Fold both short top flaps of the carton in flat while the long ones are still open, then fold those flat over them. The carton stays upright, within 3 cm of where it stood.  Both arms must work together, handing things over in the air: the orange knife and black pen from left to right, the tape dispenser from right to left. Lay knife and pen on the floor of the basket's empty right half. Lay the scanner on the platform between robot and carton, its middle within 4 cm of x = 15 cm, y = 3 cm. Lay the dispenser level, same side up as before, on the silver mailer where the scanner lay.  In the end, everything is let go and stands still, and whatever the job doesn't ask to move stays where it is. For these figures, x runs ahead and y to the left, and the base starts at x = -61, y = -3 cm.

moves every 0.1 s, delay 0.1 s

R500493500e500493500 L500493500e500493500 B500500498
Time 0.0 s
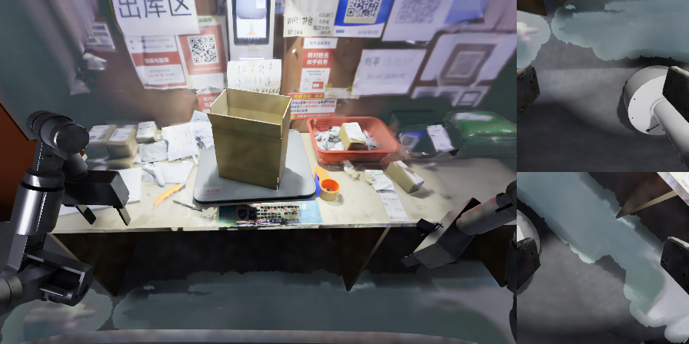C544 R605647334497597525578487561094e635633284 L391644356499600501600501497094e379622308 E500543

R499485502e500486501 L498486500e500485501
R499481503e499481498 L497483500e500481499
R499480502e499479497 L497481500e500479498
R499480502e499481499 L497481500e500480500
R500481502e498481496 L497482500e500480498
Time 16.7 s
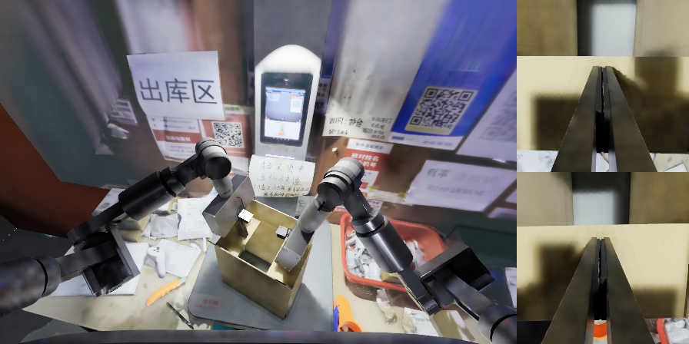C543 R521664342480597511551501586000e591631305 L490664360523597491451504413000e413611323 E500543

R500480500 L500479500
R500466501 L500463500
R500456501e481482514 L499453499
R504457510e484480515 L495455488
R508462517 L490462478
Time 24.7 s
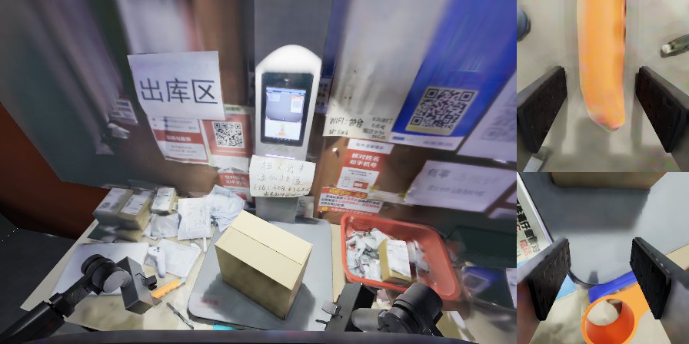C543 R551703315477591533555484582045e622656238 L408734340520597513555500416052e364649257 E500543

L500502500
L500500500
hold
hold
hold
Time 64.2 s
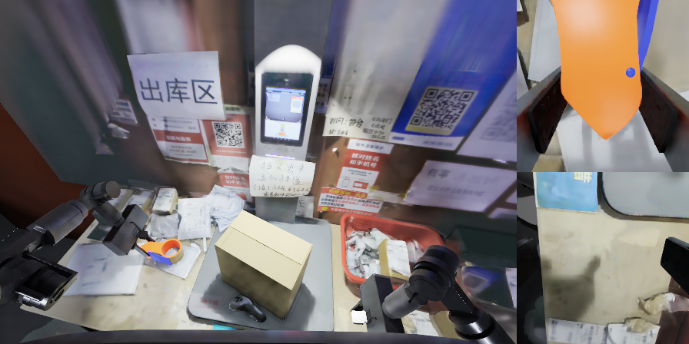C543 R571696302487599501514501599094e636649257 L394723379533594495485499401045e372621309 E500543

L501503501
hold
hold
hold
hold
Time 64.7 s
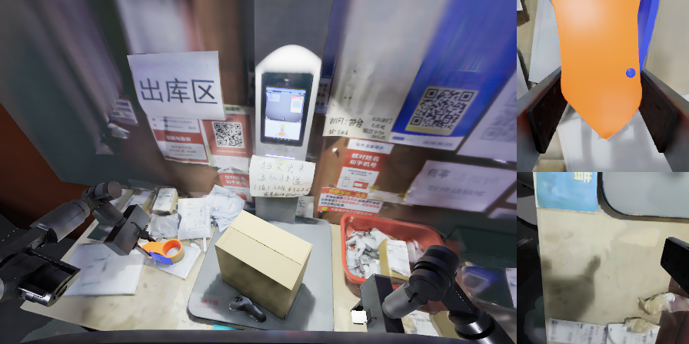C543 R571696302487599501514501599094e635649257 L394723380534594495485500401045e373620310 E500543

L500500500500500500523
L500500500499500500523
L500500501500500500518
hold
hold
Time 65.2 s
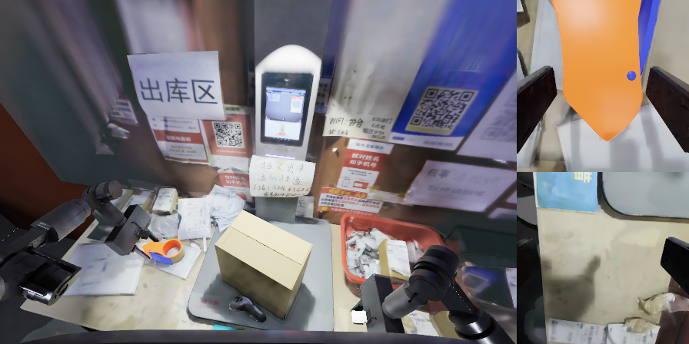C543 R571696302487599501514501599094e635649257 L395723380534594495484501401067e373620311 E500543

hold
L498494500
L496489500
L492480500
L490472499
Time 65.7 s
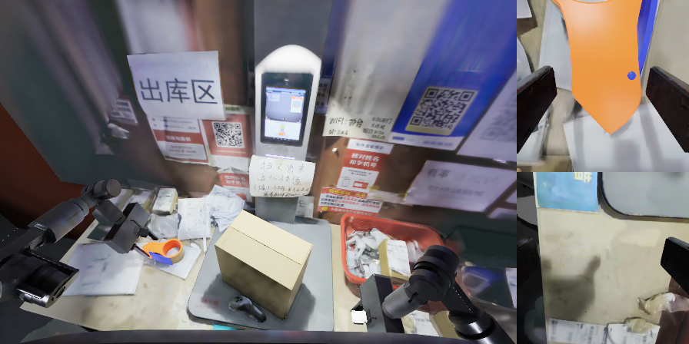C543 R571696302487599501514501599094e635649257 L394718380534594495484500401067e369621308 E500543

L488466488500500500509
L489463478500500500509
L490464467499500500516
L492463461499500500513
L493473468500500501508
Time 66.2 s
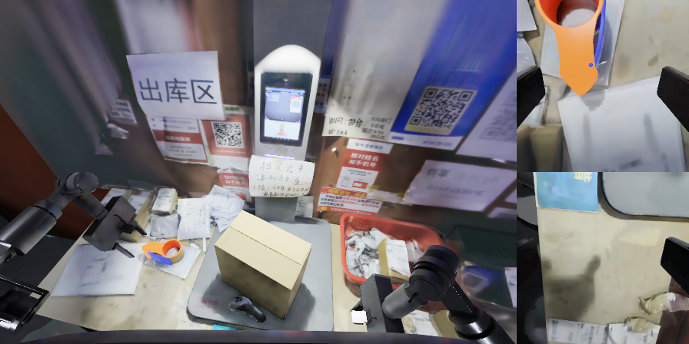C543 R571696302487599501514501599094e635649257 L389698368534594495485500401089e358626296 E500543

L495484479500500501505
L498493490
L499498497
hold
hold
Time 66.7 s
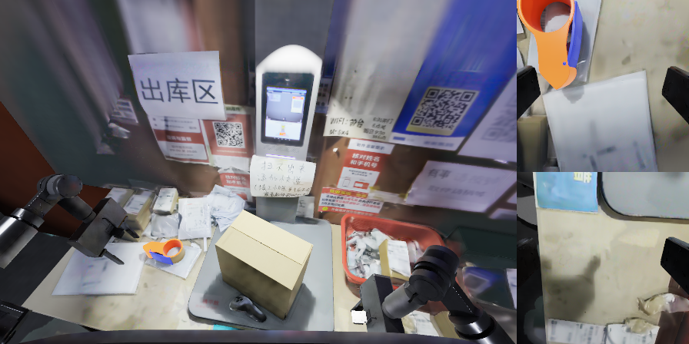C543 R571696302487599501514501599094e635649257 L388694363533594495485500401093e353628290 E500543

hold
hold
hold
hold
hold
